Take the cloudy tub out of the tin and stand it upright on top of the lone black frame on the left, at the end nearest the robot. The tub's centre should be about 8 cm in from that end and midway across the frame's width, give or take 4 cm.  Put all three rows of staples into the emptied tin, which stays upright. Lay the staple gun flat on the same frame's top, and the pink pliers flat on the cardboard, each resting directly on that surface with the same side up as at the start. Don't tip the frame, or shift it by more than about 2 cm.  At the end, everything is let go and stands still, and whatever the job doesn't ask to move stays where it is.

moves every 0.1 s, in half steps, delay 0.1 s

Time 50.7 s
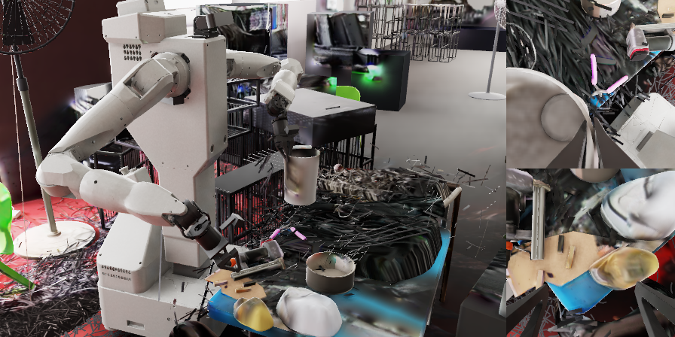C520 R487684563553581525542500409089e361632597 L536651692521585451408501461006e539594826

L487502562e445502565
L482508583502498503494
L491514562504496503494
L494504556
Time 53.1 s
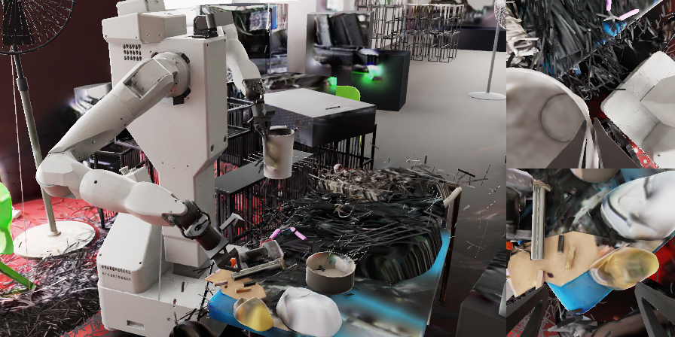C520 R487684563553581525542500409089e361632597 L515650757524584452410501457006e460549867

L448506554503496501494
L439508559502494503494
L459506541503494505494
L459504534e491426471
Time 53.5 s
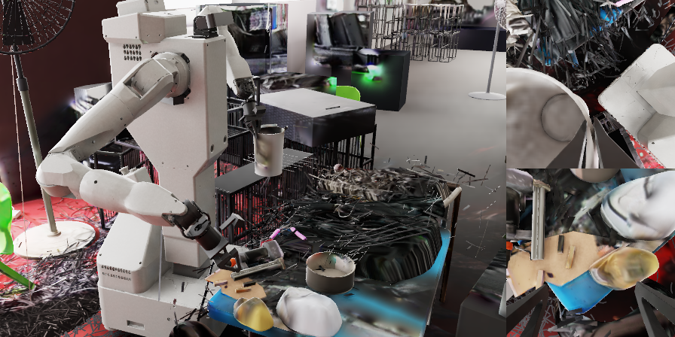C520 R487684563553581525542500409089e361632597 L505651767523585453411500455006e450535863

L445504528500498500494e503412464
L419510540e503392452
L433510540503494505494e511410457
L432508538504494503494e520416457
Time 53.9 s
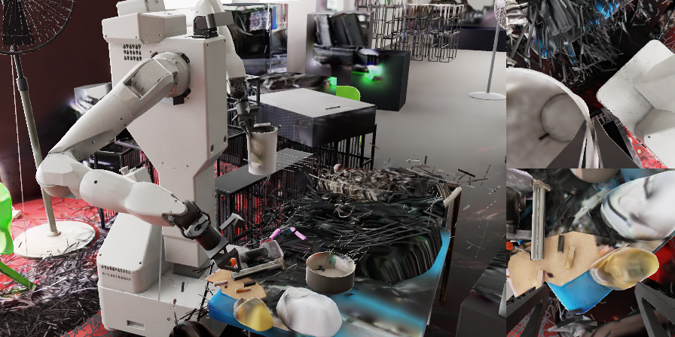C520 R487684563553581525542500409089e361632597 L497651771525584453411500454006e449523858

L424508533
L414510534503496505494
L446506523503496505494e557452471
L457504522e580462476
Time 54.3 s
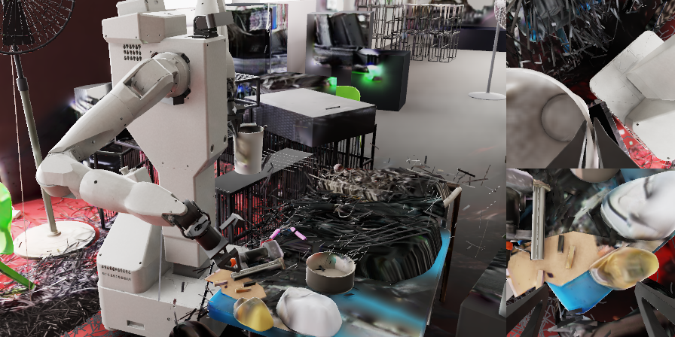C520 R487684563553581525542500409089e361632597 L485652777527585454412502452006e453511851

L437510523499496503494e591470479
L407516531499496507494e589482483
L428512526500496504494e581492489
L429524528500496504494e584520506
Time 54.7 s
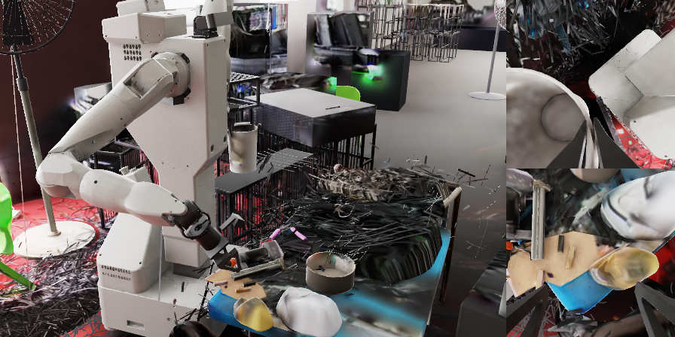C520 R487684563553581525542500409089e361632597 L476652779527584454413502451006e464509850

L426536527500496504494
L421544526499498507494
L446530514499500507494e589564519
L461538508498500505494e570572523
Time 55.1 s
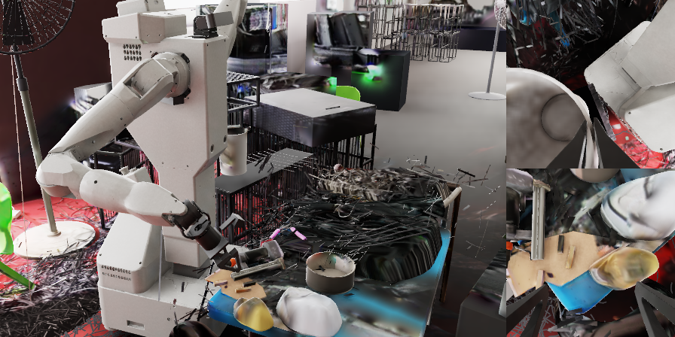C520 R487684563553581525542500409089e361632597 L465659784528585455413502450006e479519853

L471546509e552580528
L467548502
L475540505
L485530506e534552511
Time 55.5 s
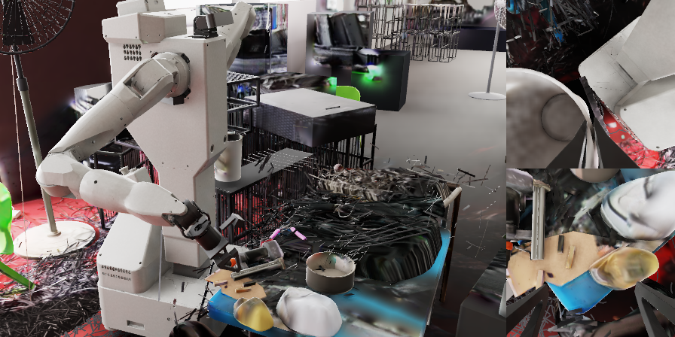C520 R487684563553581525542500409089e361632597 L461666785527584454413500450006e487530857

L491526505e541548504
L486524503e540546503
L479522503501498506494
L482520505
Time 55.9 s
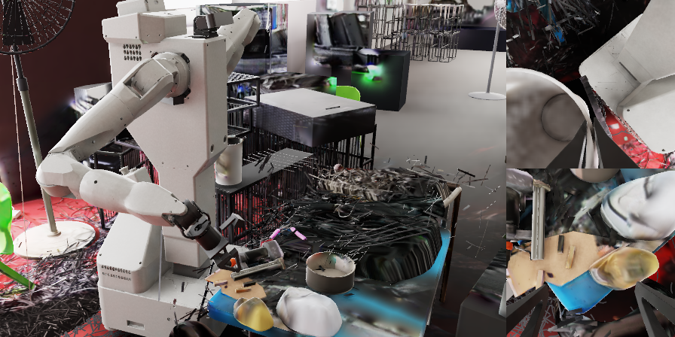C520 R487684563553581525542500409089e361632597 L461670784527584453413500451006e491537858

L491518505e520530503
L495518503e523530501
L489514504
L482508505
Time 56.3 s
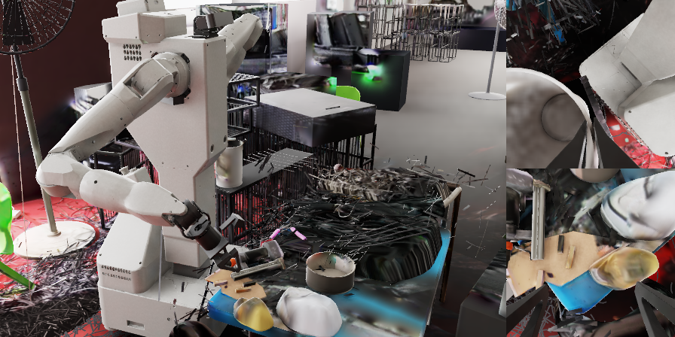C520 R487684563553581525542500409089e361632597 L462672784529584453414502450006e494542859

L486506508
L488506507
L490506506
L491506505
L492506507
L492506507
L492506507
L492506507502500503529
L491504505502500503529
L497504506503500501523
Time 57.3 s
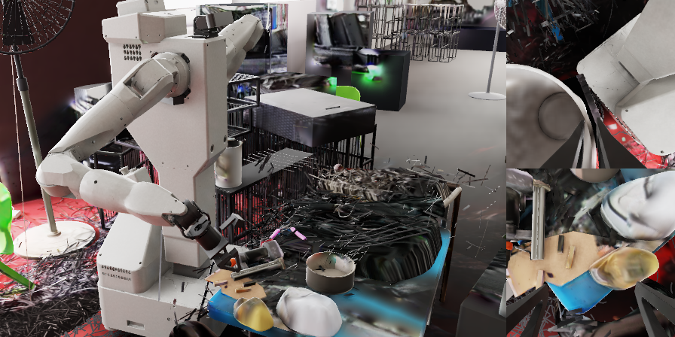C520 R487684563553581525542500409089e361632597 L460673785526585454413500450032e494542859

L502498499500500500505
hold
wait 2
L498476505
L494452510
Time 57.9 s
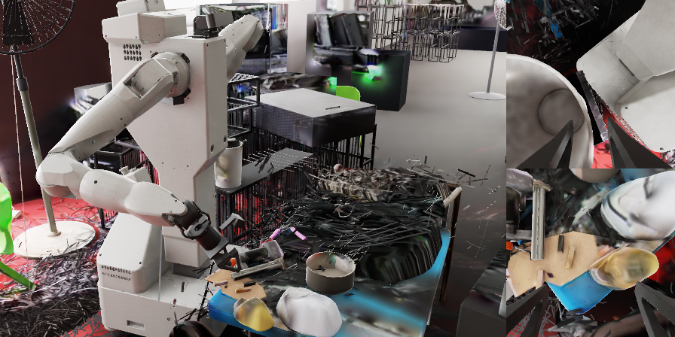C520 R487684563553581525542500409089e361632597 L460673786526585454413500450034e495540857

L497432511
L502426508e544424448
L523448480e539450460
L533468457e525470475
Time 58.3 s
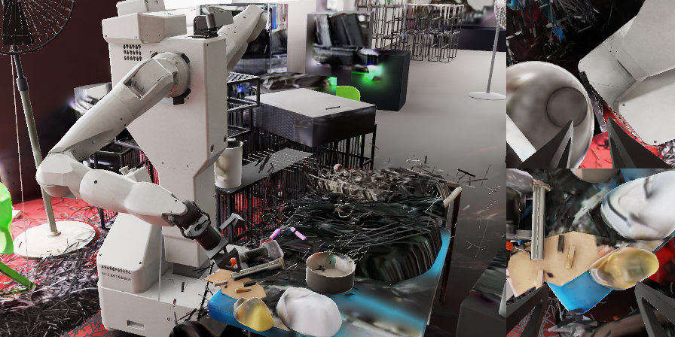C520 R487684563553581525542500409089e361632597 L460661786526586455413500450034e499530852

L535480448
L537492447497502499500
L542500444498504497500
L548502439498504497500
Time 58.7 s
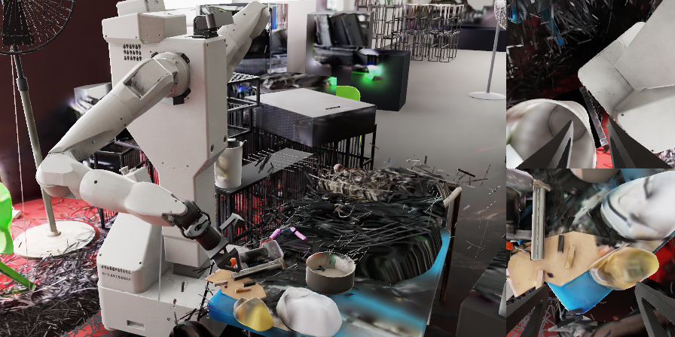C520 R487684563553581525542500409089e361632597 L470660775526586455413501451034e501528850

L527500458
L528502455492506498500
L536510450494512497500
L547512437493514495500
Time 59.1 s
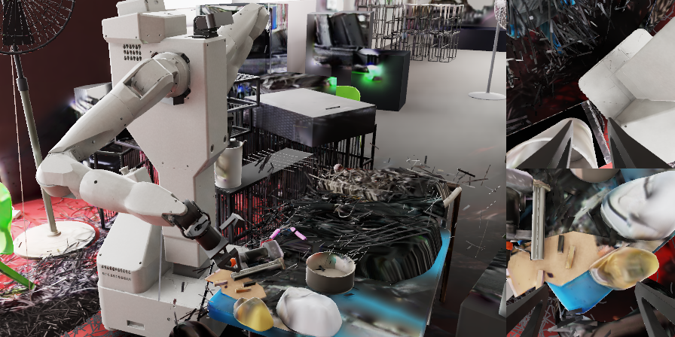C520 R487684563553581525542500409089e361632597 L475660766524584451411500455034e499531852

L530506458494508497500
L528508459492508498536
L536516453492514498536
L547518440489518492523
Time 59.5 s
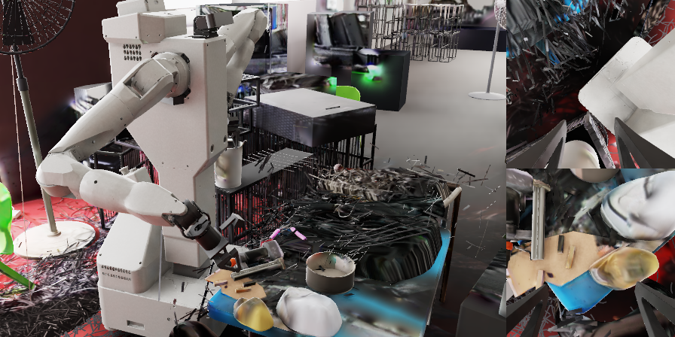C520 R487684563553581525542500409089e361632597 L482663757521581446407500463065e498539856

L528510459491510496505
L527514462492512498500
L536520453492518498500
L551522440487520493500
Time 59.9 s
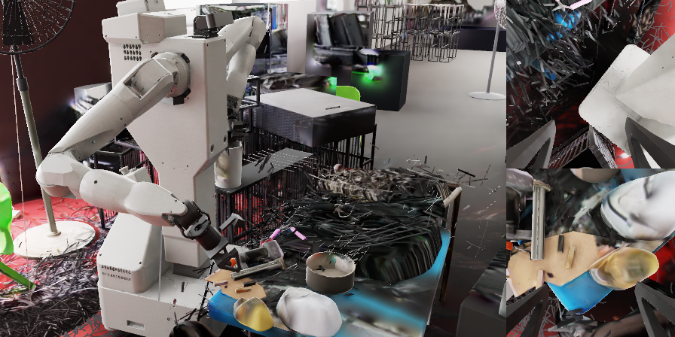C520 R487684563553581525542500409089e361632597 L488666748517578439404500474069e497549859

L529512461489512497500
L527514462492512498500
L533518452493520499500
L543518433487522498500
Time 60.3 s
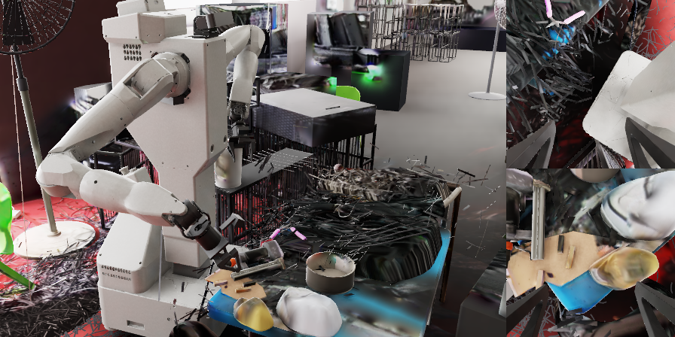C520 R487684563553581525542500409089e361632597 L494669740509574433401499486069e496562861

L529512457491512496500
L521512456496512497500
L523516446499518498500
L530514422495522498500
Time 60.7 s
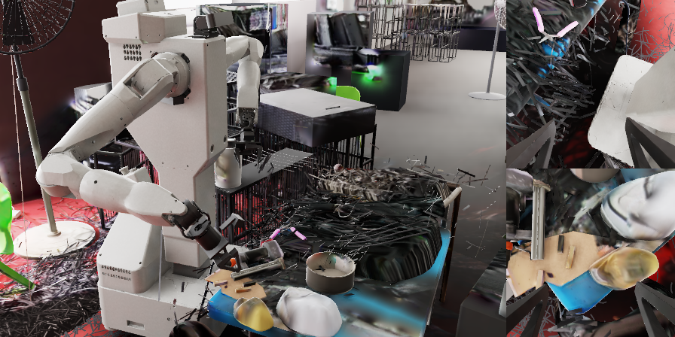C520 R487684563553581525542500409089e361632597 L498673731501572430400499498069e495578862

L525510445495514498500e491596489
L521510443497516499500e492606482
L519512435502520499500
L522512424500520500500e497636458
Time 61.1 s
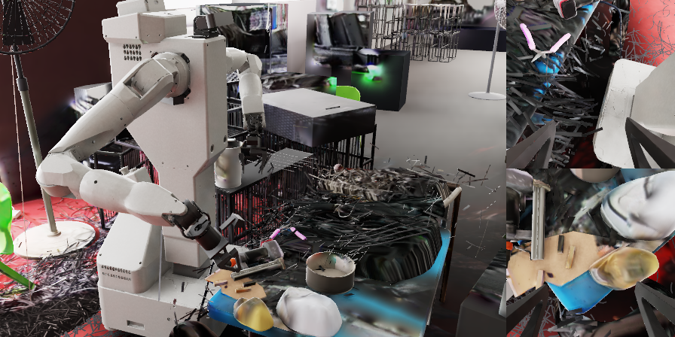C520 R487684563553581525542500409089e361632597 L502676721493572431400499509069e493597859

L519504435497514499500e502606462
L517500456498508497500e503564473
L515502457500510496500
L507504471503510498500
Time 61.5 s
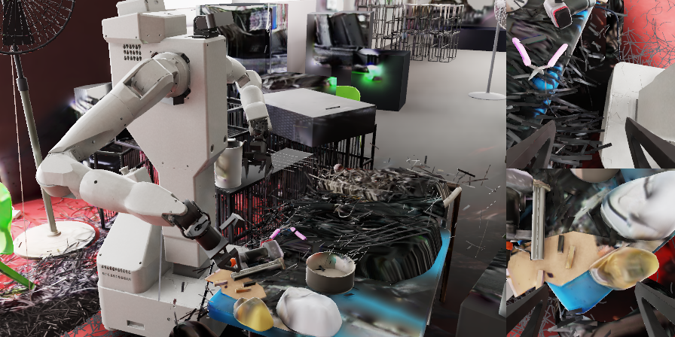C520 R487684563553581525542500409089e361632597 L504677713488572432402500518069e494614853

L511504446502512499500
L512506431503518498500
L515502444501514497500
L514498435500514496500e531566437
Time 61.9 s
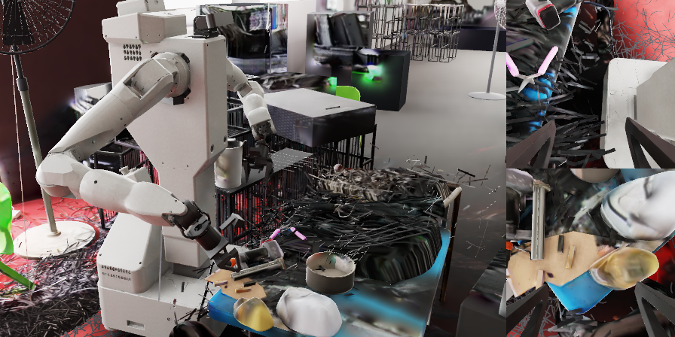C520 R487684563553581525542500409089e361632597 L505679703481574435404499527069e497626844

L514506435506518494500
L511506416507520496500
L515494437502512495500
L514494439503512494500
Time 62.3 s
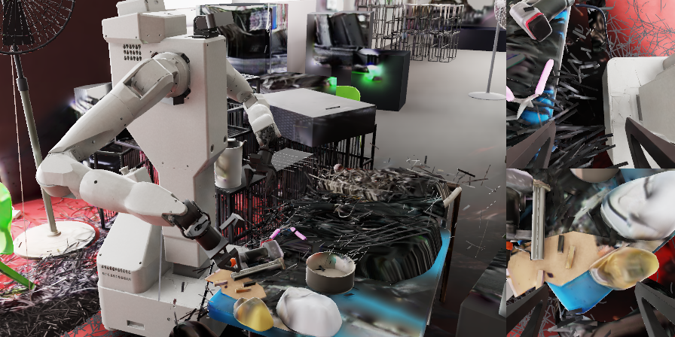C520 R487684563553581525542500409089e361632597 L506681690475578442408500539069e506638828

L508508441510518494500
L507506418510522494500
L512490436502512492500
L512490436502512492500
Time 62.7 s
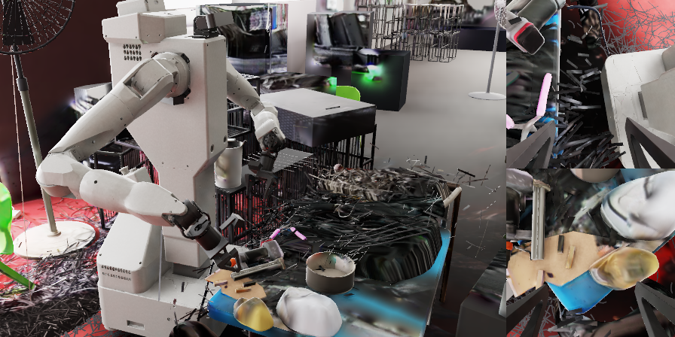C520 R487684563553581525542500409089e361632597 L506682680471581449413500549069e514643815

L506506437510516492500
L499508420512522493500
L508490436502514492500
L512488439503512489500
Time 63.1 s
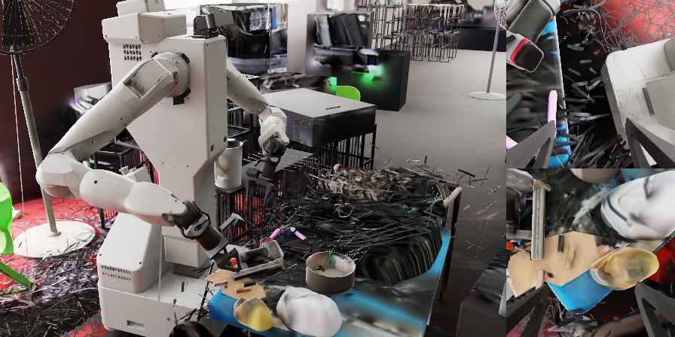C520 R487684563553581525542500409089e361632597 L506684668469585458419499558069e523645799

L505502440510514490500
L496506422511520491500
L504488436502514492500
L508488441504512491500
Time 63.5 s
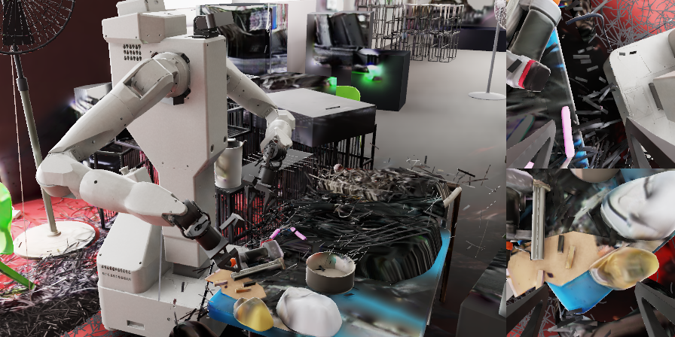C520 R487684563553581525542500409089e361632597 L506685657471590467425500567069e532643781

L504504441510516490500
L496508422511520487500
L497490437502514492500
L501486440502512492500
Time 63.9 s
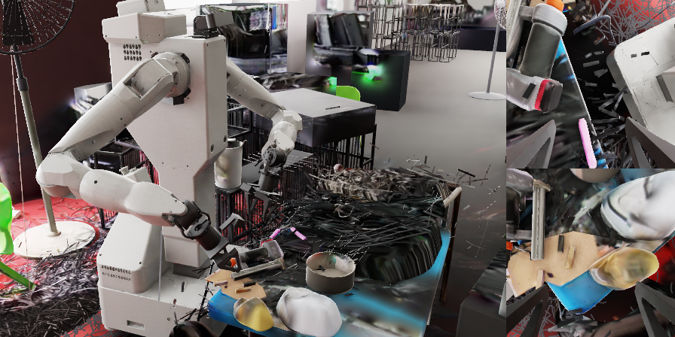C520 R487684563553581525542500409089e361632597 L505686646473593476433499574069e537639764

L505500438508516489500
L498510423510520485500
L494492439504514491500e500490422
L497488445502512492500e495492434
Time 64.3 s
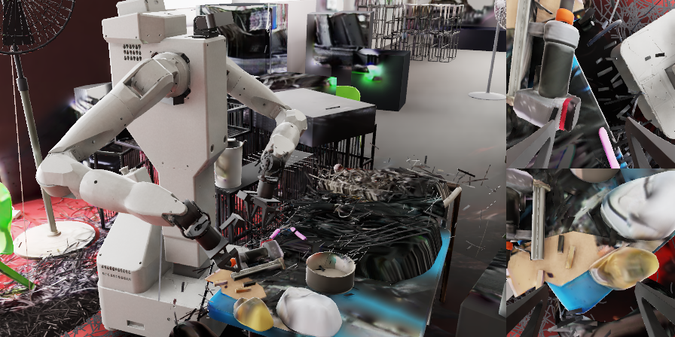C520 R487684563553581525542500409089e361632597 L505688635478596484440499580069e539636751

L499500453505512493500
L498510455506514490500
L495496455502512492500
L498492464503508494500
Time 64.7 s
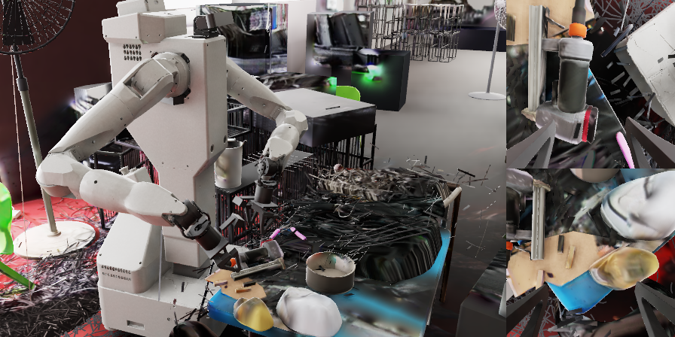C520 R487684563553581525542500409089e361632597 L504689628481597489446499584069e538633740

L500494470502508495500
L504500477502506495500e488504475
L500502484503506496500e487508480
L496504484
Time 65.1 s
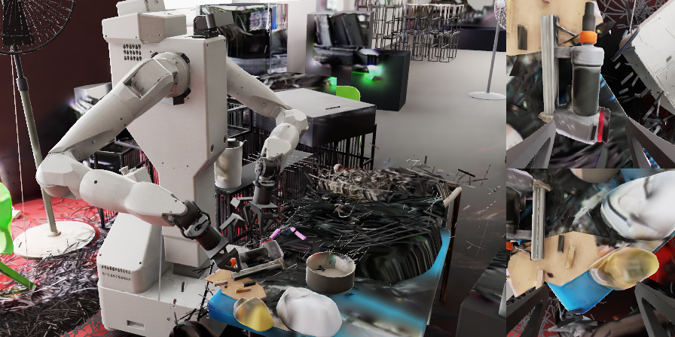C520 R487684563553581525542500409089e361632597 L505688623484598490450500586069e538632733

L494500485502504499500
L497500483503506496500
L498500488503506496500
L500496488
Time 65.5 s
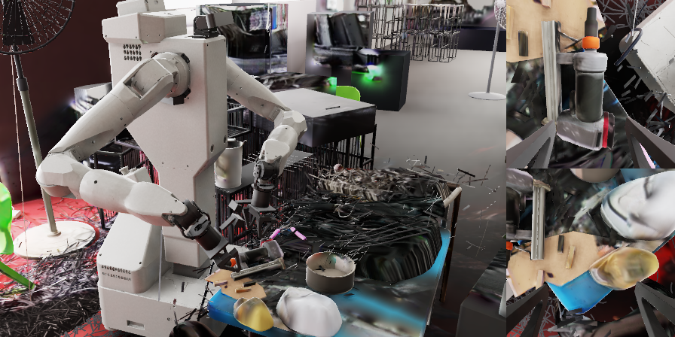C520 R487684563553581525542500409089e361632597 L503689620484599493452499588069e536632730

L502496495e495506498
L503498498e497508502
hold
hold
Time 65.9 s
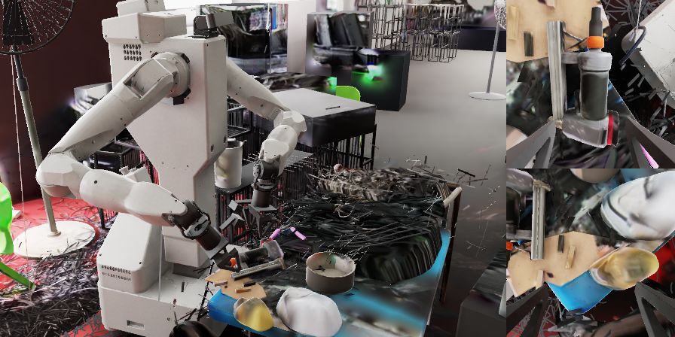C520 R487684563553581525542500409089e361632597 L504688619486599492452500588069e535633729

hold
L496524500
L493546499500502500500
L487566501
L485570502500504500500
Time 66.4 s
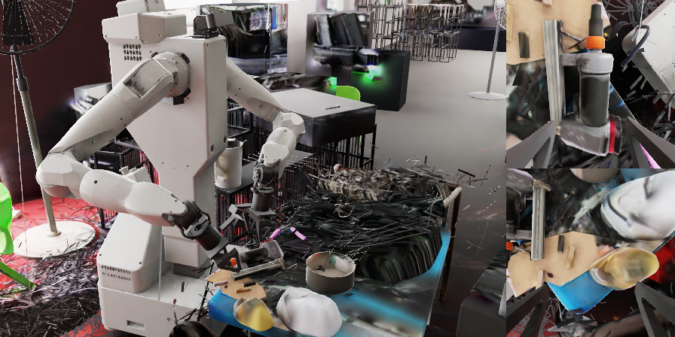C520 R487684563553581525542500409089e361632597 L503697620485599493454499589069e532636729

L486568496
L486566496500504500500e459544500
L489558497e459542500
L482554501501502502500
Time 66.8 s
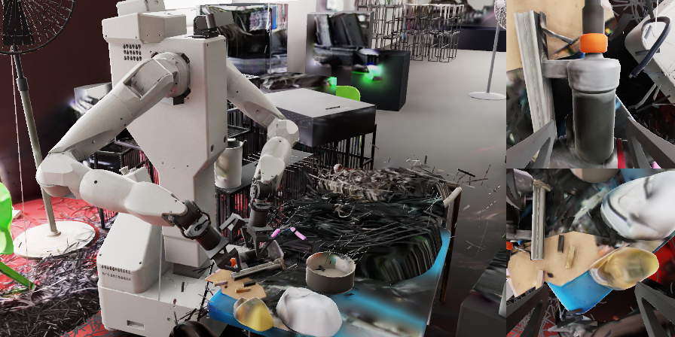C520 R487684563553581525542500409089e361632597 L501708619486599493455500590069e528641729

L486534499
L497514495
L503504496499500498460
L505500497499500498460
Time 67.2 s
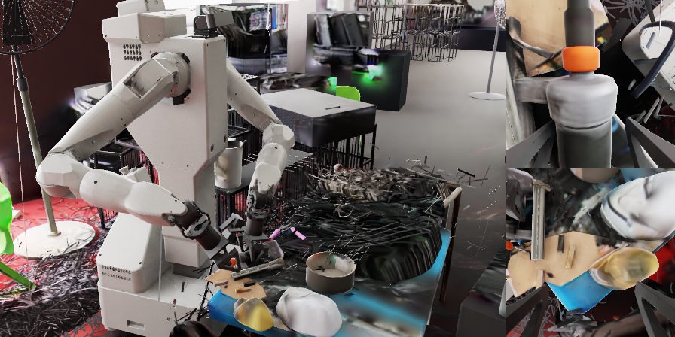C520 R487684563553581525542500409089e361632597 L499713620485599494456499590056e524645729

L503500498500500500460
L501500502501500502460
L502500503500500500460
L503500501500500500460
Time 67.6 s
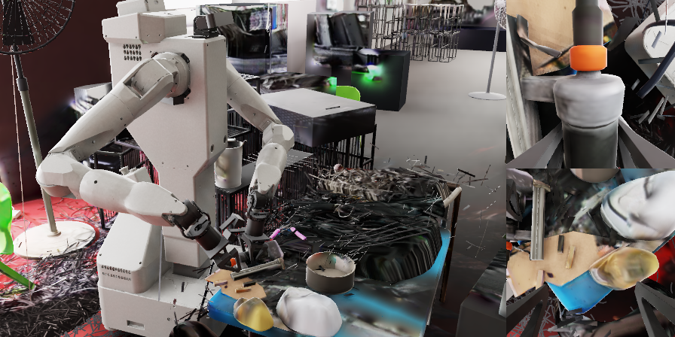C520 R487684563553581525542500409089e361632597 L499713619485599493456500590047e524645729

L503472501
L503444501
L504430500
L508418482494500497490e517482497
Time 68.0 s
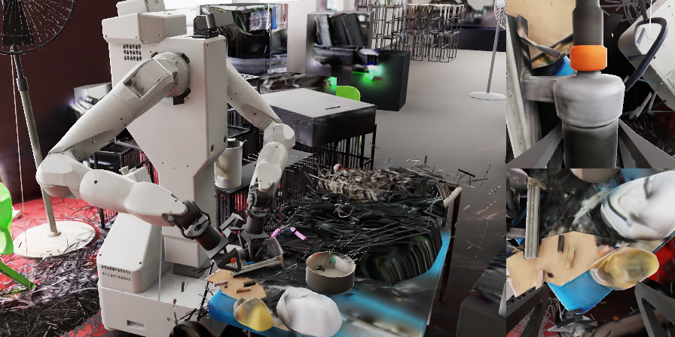C520 R487684563553581525542500409089e361632597 L499710623484599498456495590047e525644729

L503436473492500498490e507490492
L497462479493500499490
L493484488
L493484488
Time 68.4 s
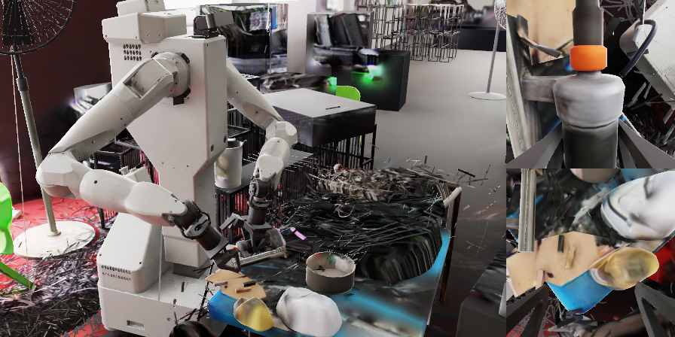C520 R487684563553581525542500409089e361632597 L500704621485599496456497590047e527642729

L497482486
L498480485
L498482488
L499486489
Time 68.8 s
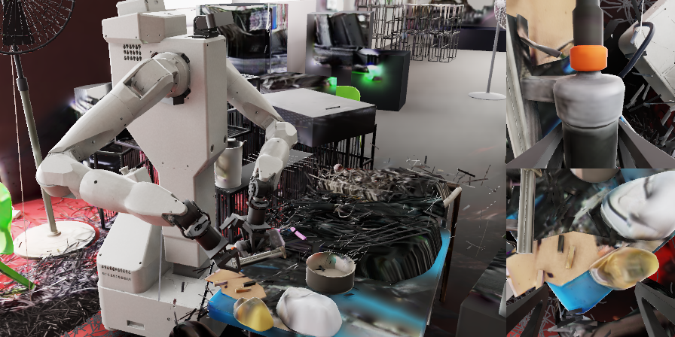C520 R487684563553581525542500409089e361632597 L500703620485599495456498590047e527642729

L499492494
L498498497
hold
hold
